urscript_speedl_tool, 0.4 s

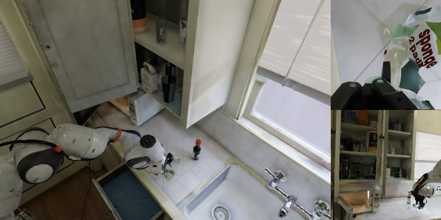R 1 1012 614, 22 96 19, 76 -29 58, 58. Camera 1098, 0 68 74, 100 0 0

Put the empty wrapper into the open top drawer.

speedl(in_tool([-0.001, 0.001, -0.001, 0.00, 0.00, 0.00]), a=5)
rq_move(203)
